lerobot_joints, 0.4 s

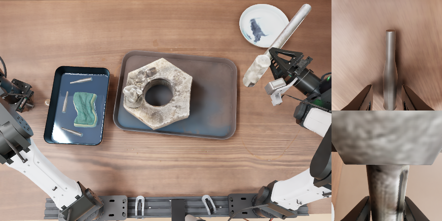R joints -25 101 39 64 -70 -90, 404 -265 218, 71 70 1, -1 0 100, 31. L joints 37 130 96 -59 1 -30, 334 497 14, -4 -6 -100, 92 -40 -1, 29. Camera 28 40 913, 30 -1 -95, -2 -100 1
{"right_j1.pos": -25.4, "right_j2.pos": 101.3, "right_j3.pos": 38.9, "right_j4.pos": 63.8, "right_j5.pos": -70.1, "right_j6.pos": -89.5, "right_grip.pos": 32, "left_j1.pos": 36.6, "left_j2.pos": 130.1, "left_j3.pos": 95.7, "left_j4.pos": -58.8, "left_j5.pos": 1.2, "left_j6.pos": -29.7, "left_grip.pos": 31}

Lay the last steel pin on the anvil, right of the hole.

{"right_j1.pos": -25.4, "right_j2.pos": 101.3, "right_j3.pos": 38.9, "right_j4.pos": 63.8, "right_j5.pos": -70.1, "right_j6.pos": -89.5, "right_grip.pos": 0, "left_j1.pos": 36.6, "left_j2.pos": 130.2, "left_j3.pos": 96.0, "left_j4.pos": -58.8, "left_j5.pos": 1.2, "left_j6.pos": -29.7, "left_grip.pos": 0}
